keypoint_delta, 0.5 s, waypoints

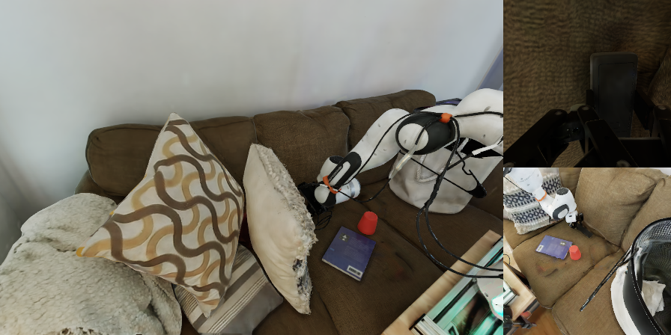R 345 858 858, -8 98 15, -44 -17 88, 43. Camera 881, 3 58 81, 100 -6 0

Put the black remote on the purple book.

R521433459482493536517507465
